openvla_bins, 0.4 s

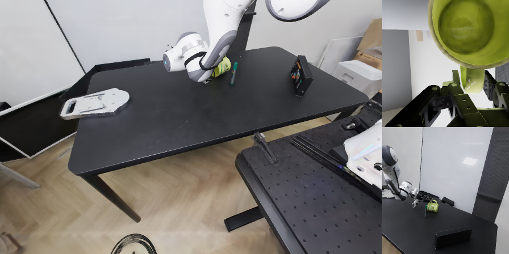R 159 -385 822, 75 -35 56, -65 -56 52, 34. Camera 457, -2 -68 -73

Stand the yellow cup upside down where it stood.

124 133 129 93 98 156 98
